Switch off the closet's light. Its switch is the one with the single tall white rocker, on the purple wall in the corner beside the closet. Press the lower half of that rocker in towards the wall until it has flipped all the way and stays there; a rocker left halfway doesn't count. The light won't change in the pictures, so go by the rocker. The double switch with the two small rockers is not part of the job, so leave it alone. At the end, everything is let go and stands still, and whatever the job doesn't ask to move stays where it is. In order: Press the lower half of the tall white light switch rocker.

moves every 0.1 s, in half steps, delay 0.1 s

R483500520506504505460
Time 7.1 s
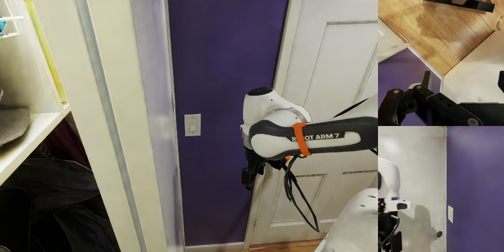C531 R560640388509600500435506424087e628541300

R464500540509508510460
R447500560515512514460
R439500573516514518460
R436498576516516518460
R435496581514516519460
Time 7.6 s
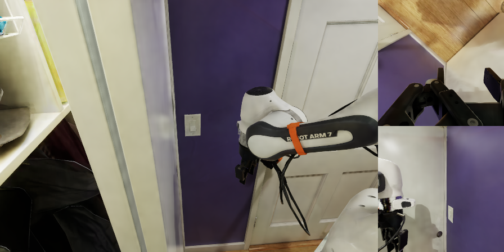C531 R553640396502600508432507427051e626539303

R436496583515518521460
R436496583515518521463
R436494585515518521472
R436494585515518521482
R438492584513518521492
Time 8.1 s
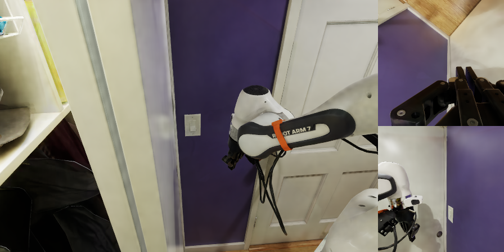C531 R541639410490598519425505434004e619536310

R439492586513518523500
R439492588516520524500
R443492587515520522500
R443492587516520524500
R441490587514518525500
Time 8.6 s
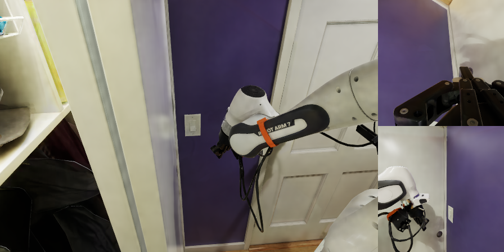C531 R530637425478592532418500442000e612534319

R448492581513518523500
R449490585514518525500
R449488587515520529500
R457490576514516525500
R458490580515518527500
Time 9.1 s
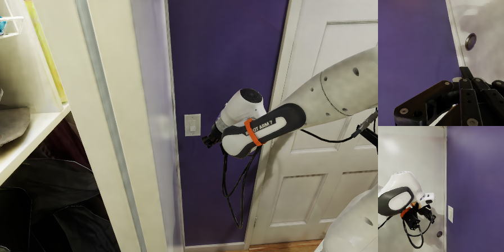C531 R521634439467584544413492450000e604533328

R457488584515518529500
R464490572513516523500
R467492571513516523500
R472490565512516524500
R475490562513514523500
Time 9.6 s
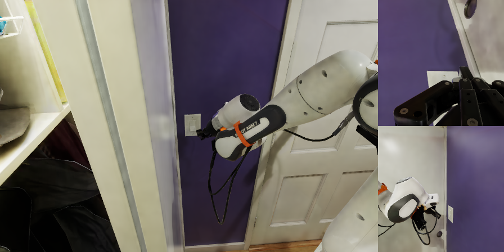C531 R514632451459573555411482458000e597534337

R480494550510510518500
R484494543509508516500
R487494538507508515500
R487492533506506513500
R490494530505506511500
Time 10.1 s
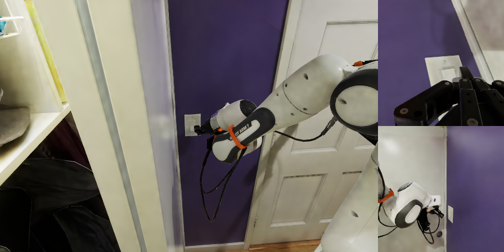C531 R511630459455564562411475462000e593536344

R492494528507504510500
R492496528507504510500
R494496527505506511500
R495498525505504509500
R496498520502504506500
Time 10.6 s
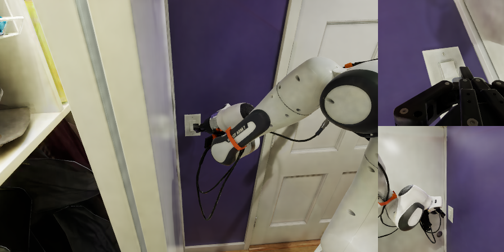C531 R510629462453559566412471463000e591537348

R498500515
R499498511
R501498510
R500498508
R502500508
R502500506
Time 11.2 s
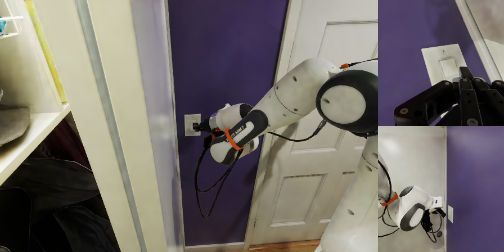C531 R509629464453558567412470464000e590537349

R501502504
hold
hold
hold
hold
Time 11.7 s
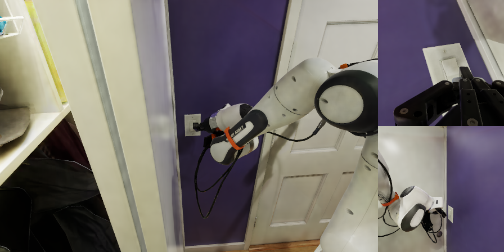C531 R510629464453558567412469464000e590538350

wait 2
R499504504
R496508508
R494510508
R493512511
R491514511
R491512511
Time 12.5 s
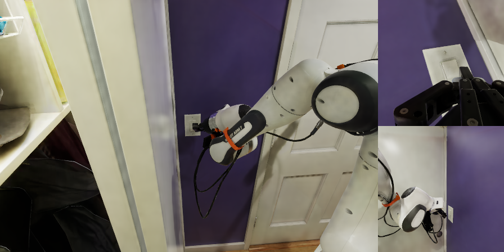C531 R509630465453558567412469465000e589538351

R491512511
R489512512
R491512511
R491512511
R491514511
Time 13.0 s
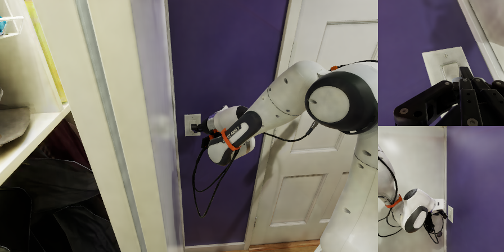C531 R508633467453558567412469465000e587540354

R491512511
R491512513
R490512514
R491510511
R491512513
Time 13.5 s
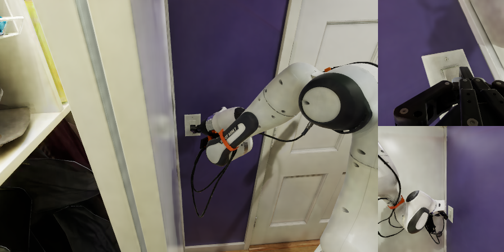C531 R506635469453558567412468465000e586541356

R491512513
R491512513
R491512513
R492512515
R494510514
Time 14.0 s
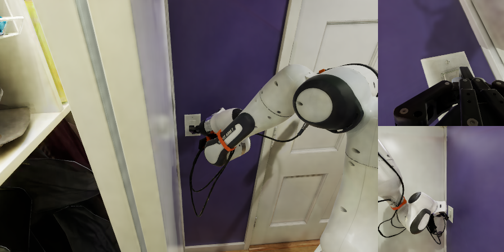C531 R505637471453558567412468465000e584542359

R495508516
R495508518
R495506516
R497506518
R497504518
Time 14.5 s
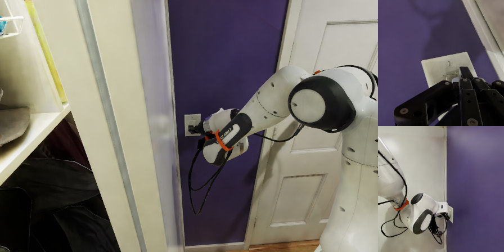C531 R504638474453558567412468466000e583544361

R497502518
R496502516
R496502514
R496502516
R497500518
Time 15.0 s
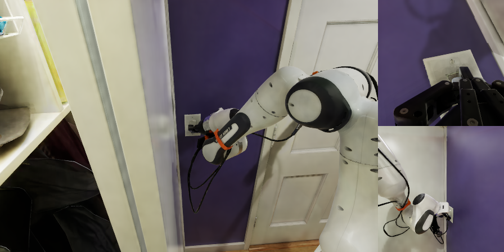C531 R504638476453557567412468466000e582545363

R498500521
R498500526
R497500530
R500500500500500500500
hold
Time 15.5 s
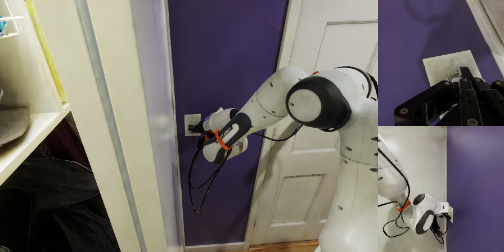C531 R504639476453557567412468465000e583545363

hold
hold
R510488484
R520476471
R536456447500500500540
R552440425499500498540
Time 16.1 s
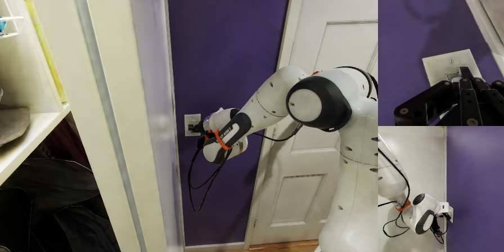C531 R504638475452557567412467465001e584544362

R561436412499498496540
R563440407499498496540
R558456417496498495540
R551472430494498494540
R540488446494498494540
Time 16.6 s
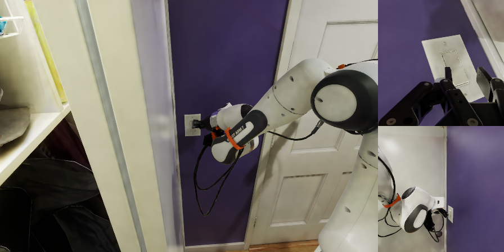C531 R510627466451554569413466465043e590538351

R532498461494500494540
R525504471496500493531
R520508475496500493522
R516506478496500493513
R517504480496498493500
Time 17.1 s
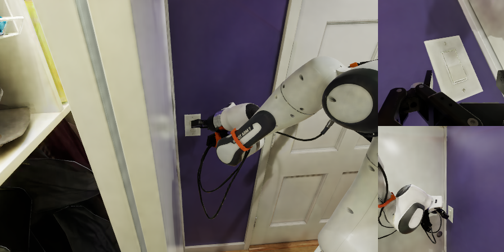C531 R513625463452555568413466465085e593536347

R513502481496498495500
R510498486
R508498491
R503500497
hold
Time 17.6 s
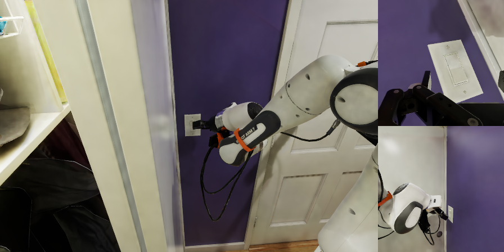C531 R515625460453557567412468465087e594535344

R497502503
R497502503
R497502503
R497502505
R497502505
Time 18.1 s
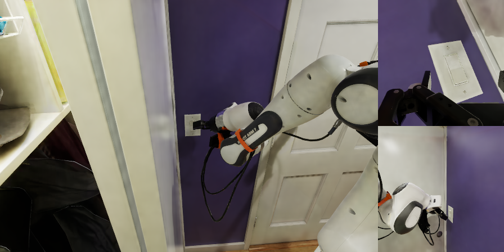C531 R515625460452557567412468465087e595535344

R497502505
R497502505
R497502505
R497502505
R497500505
R497500505
R497498505
R497498505
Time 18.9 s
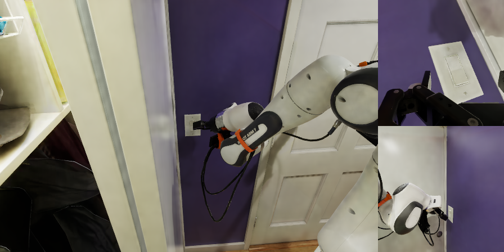C531 R515626460453558567412468465087e594535344

R497496503
R497498503
hold
hold
hold
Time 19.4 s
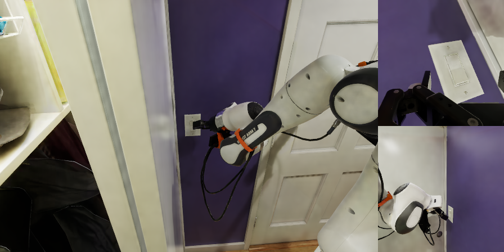C531 R515626461453557567412468465087e594536344

hold
hold
hold
hold
hold
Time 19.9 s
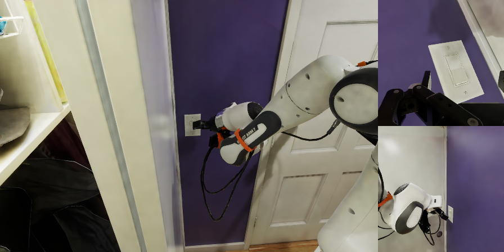C531 R515626461453557567412468465087e594536344

hold
hold
hold
hold
hold
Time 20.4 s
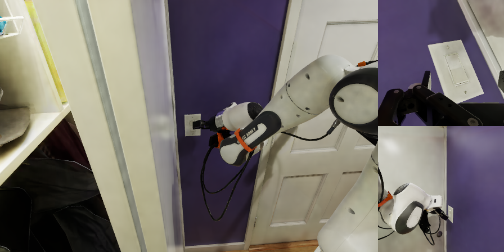C531 R515626461452557567412468465087e594536344

done
